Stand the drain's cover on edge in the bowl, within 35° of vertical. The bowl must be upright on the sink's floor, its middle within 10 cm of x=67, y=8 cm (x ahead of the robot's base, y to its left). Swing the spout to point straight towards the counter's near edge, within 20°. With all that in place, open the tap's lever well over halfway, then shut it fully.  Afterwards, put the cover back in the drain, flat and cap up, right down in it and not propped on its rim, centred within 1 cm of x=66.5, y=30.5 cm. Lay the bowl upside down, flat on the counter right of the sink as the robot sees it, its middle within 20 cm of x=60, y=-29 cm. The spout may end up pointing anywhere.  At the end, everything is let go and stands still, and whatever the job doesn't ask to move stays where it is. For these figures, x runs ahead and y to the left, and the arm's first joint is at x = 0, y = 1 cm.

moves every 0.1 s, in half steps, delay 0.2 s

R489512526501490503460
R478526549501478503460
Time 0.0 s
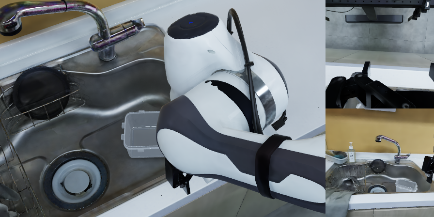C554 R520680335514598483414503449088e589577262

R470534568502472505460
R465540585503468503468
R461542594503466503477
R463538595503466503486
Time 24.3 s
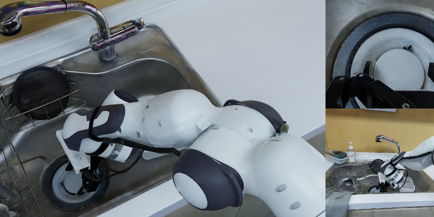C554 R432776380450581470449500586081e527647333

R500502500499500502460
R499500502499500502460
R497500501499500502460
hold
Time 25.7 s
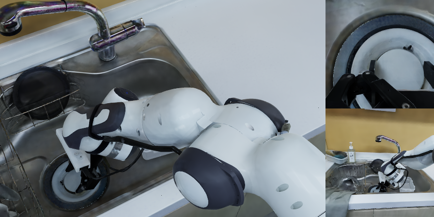C554 R432774380450581471449500586073e528645333

R504412495499500497490
R515382500506502487490
R529360504510502476490
R551360513517504462490
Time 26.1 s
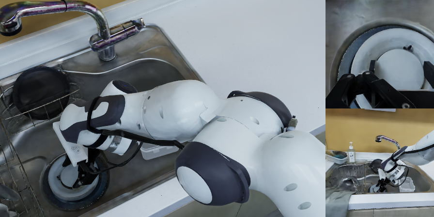C554 R431765381449581471449498586073e528639331

R564366517520508454490
R574384521522510451490
R579400524522512449490
R581416529524512449490
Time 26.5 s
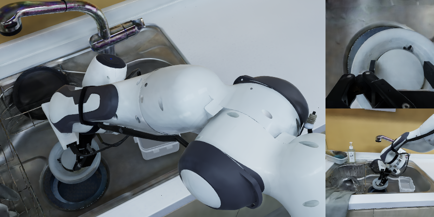C554 R436746385462590479450499587073e528624325

R581426533524512449490
R580438537524512449490
R578446541523512451490
R577458544523512451490
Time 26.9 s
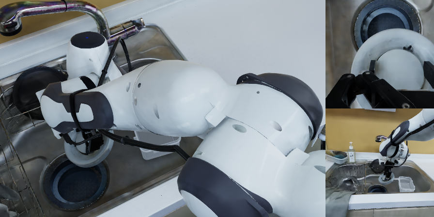C554 R448733391486599491455501589073e527614316

R575464548525510452490
R571474553525510452490
R567484556525508452490
R539492545520506465490
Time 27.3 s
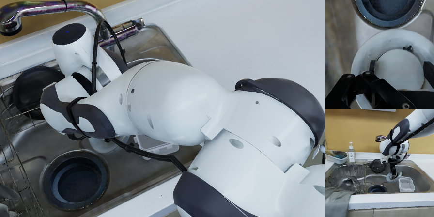C554 R463727397510599502460503592073e526613311

R538500549520504463490
R542504553522504459490
R528502545519502467490
R528502547519502467490
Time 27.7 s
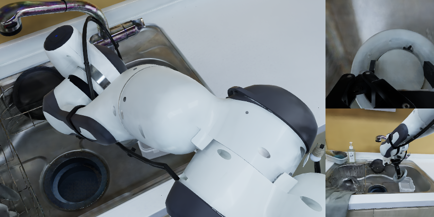C554 R475726402530595508465503594073e523615310

R526500546519502467490
R526496546519502467490
R510496537515500476490
R503496534514498478490
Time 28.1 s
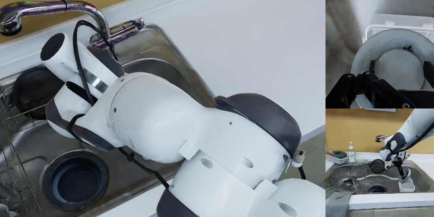C554 R484728407545588512468503595073e520621310

R500494530515498480490
R499492528514498482490
R496492524512498483490
R495492522511498485490
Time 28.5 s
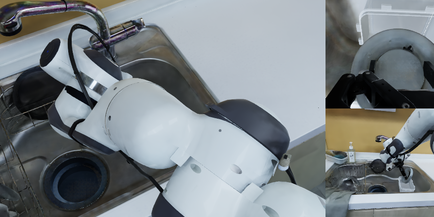C554 R489728411554583515470502595073e518625311

R492492523511498485490
R492492523511496485490
R490494522511496485490
R488494519509496489490
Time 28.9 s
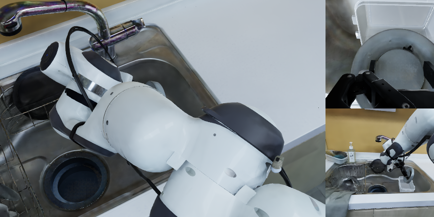C554 R492728413559579516471502596073e517628312

R481494514508496491490
R477492512509496495490
R476490511509496495490
R476490509506496496490
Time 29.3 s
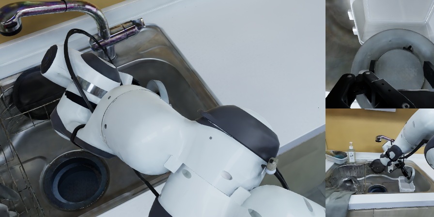C554 R494729414562577517472501596073e516630312

R476490509506494496490
R477492507506496496490
R485496504503496497490
R492500503
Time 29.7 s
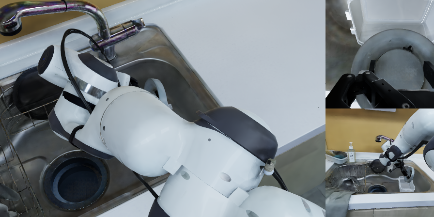C554 R492728415562576519471500596073e516631312

hold
R503500503
R504498502
hold
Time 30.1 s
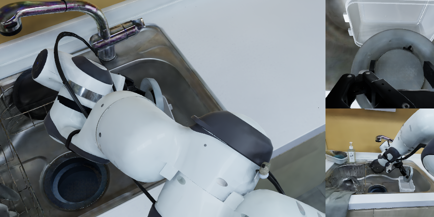C554 R490728415563575521469499595073e515633312

hold
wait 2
R516520503
R533542510499502502490
R543564512
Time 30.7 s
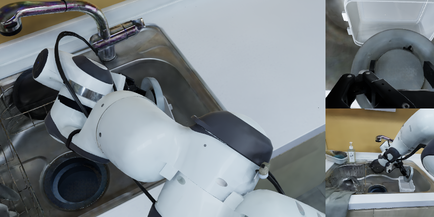C554 R491728416563575521470499595073e515633312

R544584515
R528570510
R519568506
R510562502
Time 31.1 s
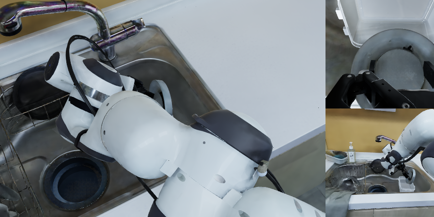C554 R497734418565574520471500596073e515635314

R508558501502498505490
R504548502502500505490
R505544502502500505490
R504540502501500507490
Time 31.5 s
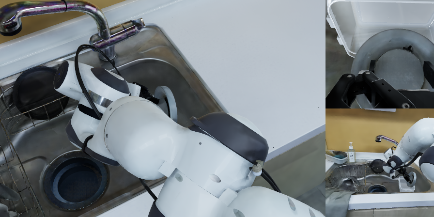C554 R500741419565573520470500596073e515638315

R503538503501500507490
R503536503501500507490
R499530502501500507490
R499530502501500507490
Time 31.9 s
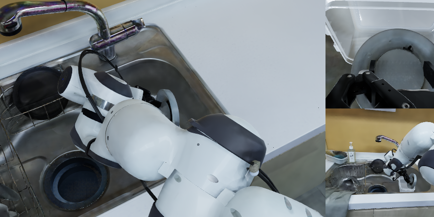C554 R502745419565573520470500596073e515640316

R498532499501500507490
R498534499501500507490
R498530499501500507490
R497526501501500507490
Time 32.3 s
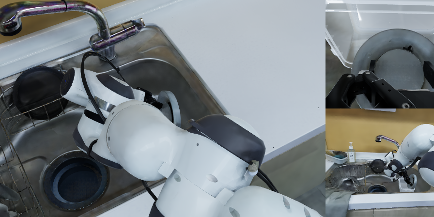C554 R502747419565573520470500596073e515641316

R496520500501500507490
R494518499501500507490
R494516499501500507490
R494516499501500507490
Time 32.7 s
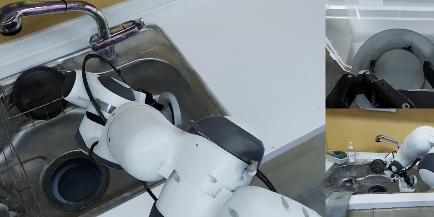C554 R503749419565573520470500595073e515642316

R496514498499500506490
R499510497
R500506496
R500502496
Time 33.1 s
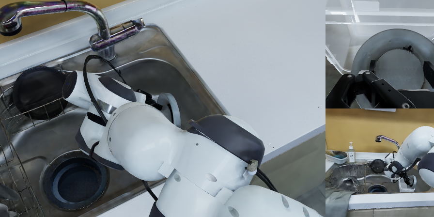C554 R502750420564574521470499595073e515642317

R500498496
R500498496
R499496497
R499496497
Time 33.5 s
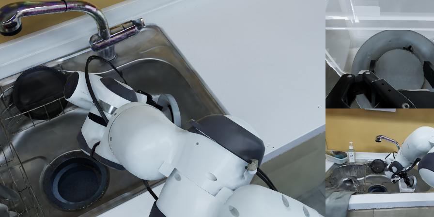C554 R502751420563575521470499595073e515642317

R499496497
R499496497
R501496498
R501496498
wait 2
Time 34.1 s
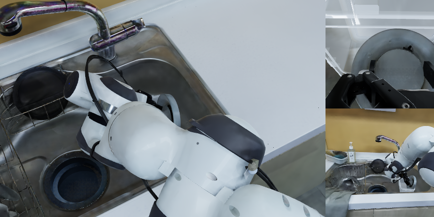C554 R502751420563575521470499595073e515642317

hold
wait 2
R501500498500500500515
R501500498500500500515
R500500500500500500515
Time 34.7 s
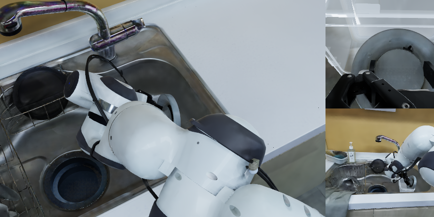C554 R502751419563575520470499596073e515642317

R500500500500500500510
hold
hold
hold
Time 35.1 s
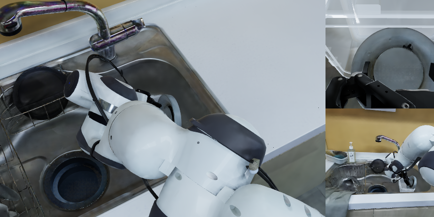C554 R502751419563575520471499596088e515641316

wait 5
R486492496
R473484492
R447456486
R428428480502500501500
R416398487506498511500
R415378496512496523500
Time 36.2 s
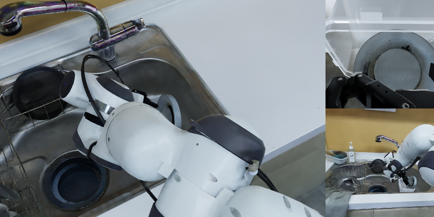C554 R498748418562575521469498595088e515640315

R423364506515496531500
R433358512519494537500
R439360515520494539500
R442364512520494539500
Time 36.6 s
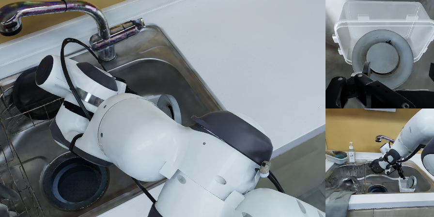C554 R483731418552581528466490593088e516631311

R442368508522494540500
R440370507522494540500
R440370507522494540500
R440368509522494540500
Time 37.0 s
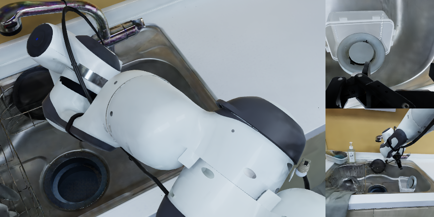C554 R472710422532586538465474590088e521616306

R440368513522494540500
R439366515522492540500
R439366515522492540500
R437366514522494540500
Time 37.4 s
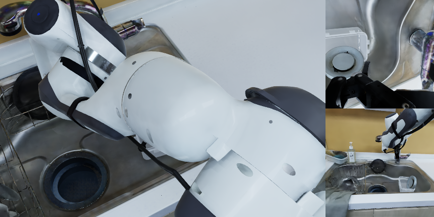C554 R460690423511587548467457584088e527605302

R437368514522494540500
R435368515522494540500
R430372520519492541500
R424376524518492543500
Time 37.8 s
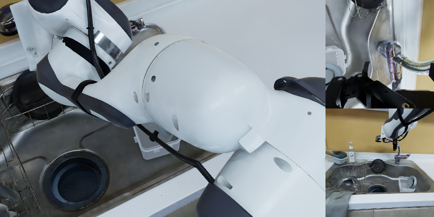C554 R449669426490581558473442577088e533599300

R430430539514494532500
R438482558510496522500
R446522573508498512500
R456532570507500505500
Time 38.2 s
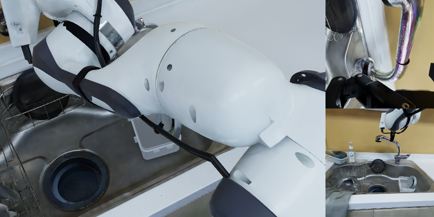C554 R440653428472572563483432571088e535597300

R457540569506500501500
R458536560506500501500
R459532554
R463528549
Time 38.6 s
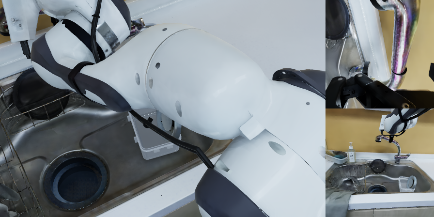C554 R436657435470571564485431570088e532602305

R467524545
R472520540
R473518536
R474516535
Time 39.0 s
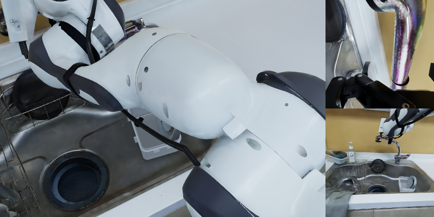C554 R434661439470570564486430570088e529607309

R475518533
R477518532
R479516528
R481512522
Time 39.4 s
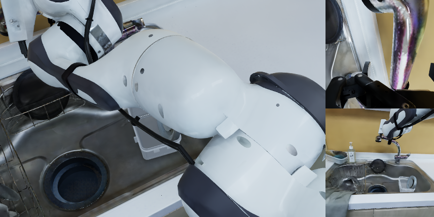C554 R433663442470570565486430570088e528610311

R483510519
R484508517
R485508515
R485508515
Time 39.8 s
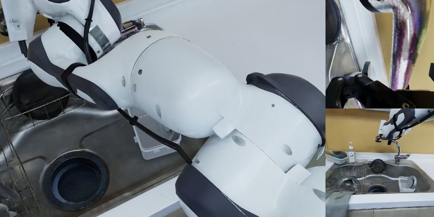C554 R432664443470570565486429569088e527612312

R488508512
R490502509
R492496503
R496492500
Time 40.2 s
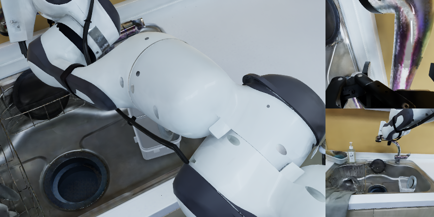C554 R431665445469569565485429569088e527614314

R499494497
R502496496
hold
R503502497
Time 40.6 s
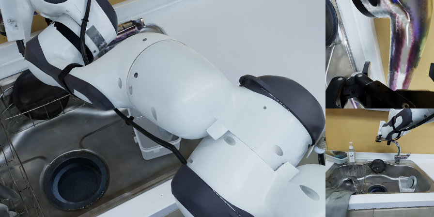C554 R430665445469569565485429568088e526615314

R503502497
R503502497500500500460
R503500497500500500460
R503500497500500500460
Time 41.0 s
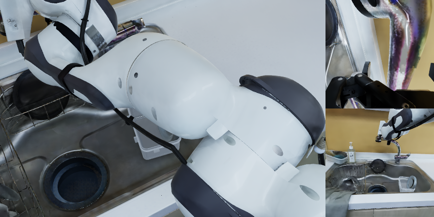C554 R430664445469569565485429568087e526615314

R503500497500500500460
R503500497500500500460
R503500497500500500460
R503500497500500500460
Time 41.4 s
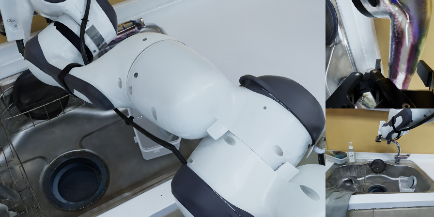C554 R430665445469569565485429568054e526615314

R503500499500500500460
R502492501502500501469
R503490503502500501471
R503490503502500501471
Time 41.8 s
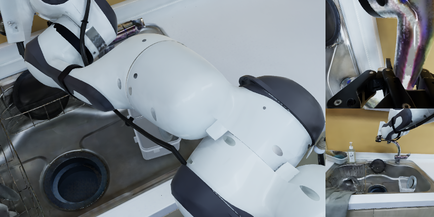C554 R430666445470570565485429569029e526615314

R503490503502500501471
R503490503
R503490503
R503490503
R503490503
R512490488502484501490
R518490473500468500490
R530492461500454500490
R539492450498448499490
R548492449501444498490
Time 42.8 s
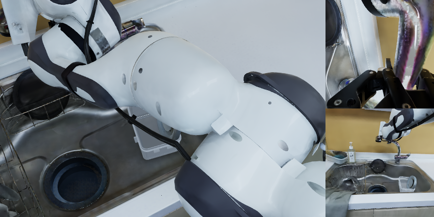C554 R430666444464569562480429567029e529613315

R553490449502444496490
R559490454503444497490
R562490457504444495490
R566490463505446498490
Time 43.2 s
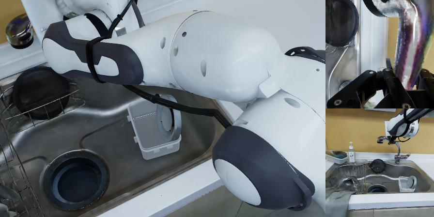C554 R434666437448570549463430561029e540604318

R568490469505446498490
R569490476503446497490
R570490480503446497490
R572490485503446497490
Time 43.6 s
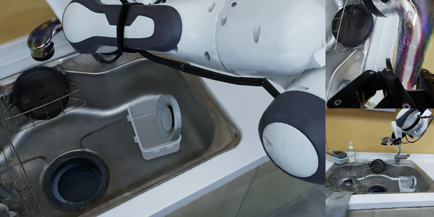C554 R441666431437570533447430548029e552598322

R574490491503446497490
R573490497503446497490
R573488503502446496490
R570488509501446498490
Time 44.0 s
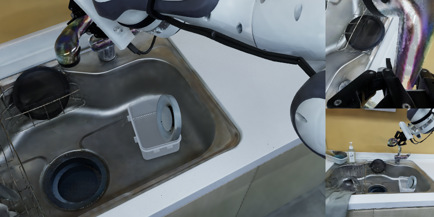C554 R449666427431571515435430531029e561596324

R564488513498446499490
R558488517497448501490
R553488519497454501490
R545488522497460501490
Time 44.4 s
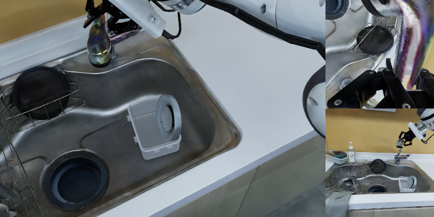C554 R458666426431572497428432512029e566598328

R531488520497472501490
R526488520497476501490
R524488521497478501490
R525488522497478501490
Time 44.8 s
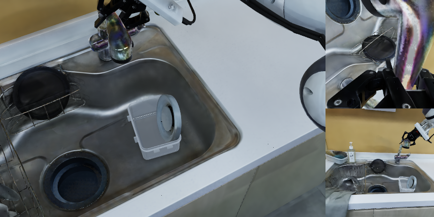C554 R464666427433572484427432499029e568603333

R526488525499478502490
R526488525498476504490
R525488524498480504490
R518488523498486504490
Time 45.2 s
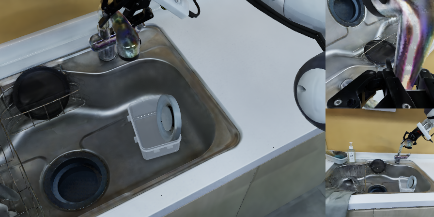C554 R466666427435573477427433492029e568606337

R513488521498492504490
R508488521
R506490520
R506490520
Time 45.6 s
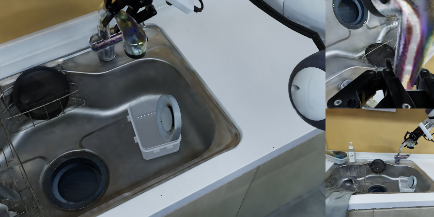C554 R468666428437573473427432488029e567610339

R505490519
R505490519
R505490519
R505490519
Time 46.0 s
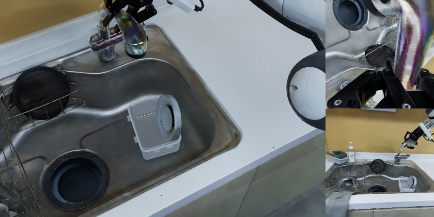C554 R468666428437572471428432488029e567611340

R503490519
R502490520
R502490520504504500490
R502490520504504500490
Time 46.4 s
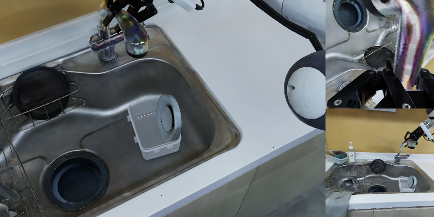C554 R469666428437571469428431487029e567613341

R502490520506506501490
R500490520506506501490
R500490520506506501490
R500490520506506501490
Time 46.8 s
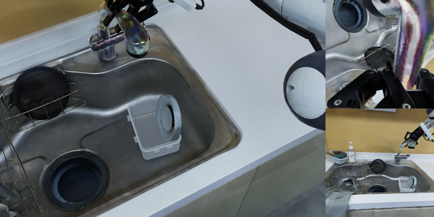C554 R469666428437571469428431487029e567613342

R500490520506506501517
R500490520506506501517
R500490520506506501517
R501496513503506499511
R499512502
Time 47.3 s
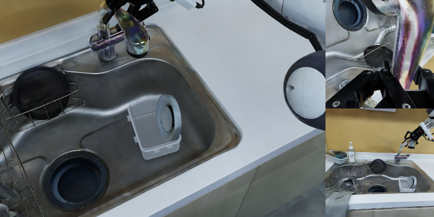C554 R469664429436571470429431486039e567613342

R498520495
R499520493
R499516493
R499510493
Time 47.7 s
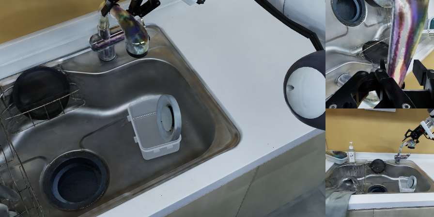C554 R469663431435571472429431486046e567614342

R500504496
hold
hold
R525474507
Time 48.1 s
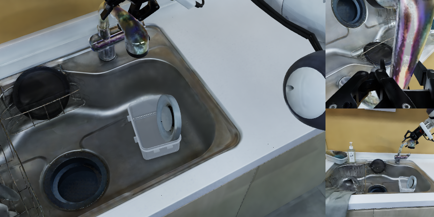C554 R468665430436571472429431487046e567614342

R547450516
R570432529507498499500
R586424533510496498500
R581456533522494499500
